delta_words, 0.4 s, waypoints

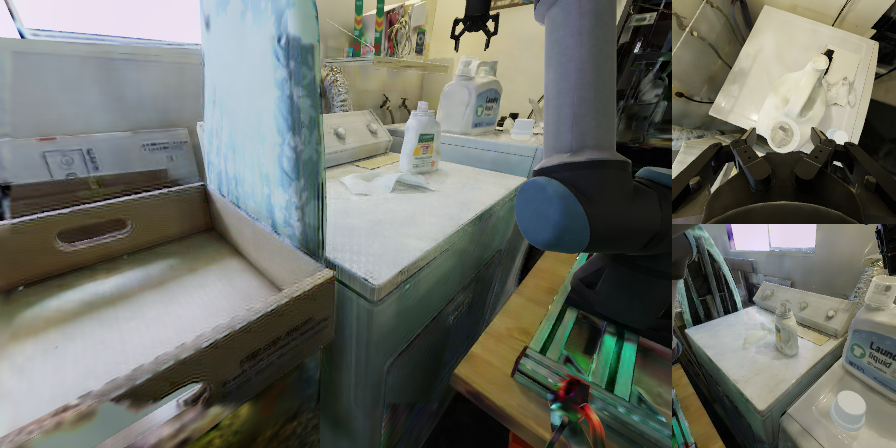R 483 -115 1139, 18 92 35, 89 0 -45, 85. Camera 254, -1 45 89, 100 1 0

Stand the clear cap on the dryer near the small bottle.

R left 2 down 46 tipaway 0 open 1
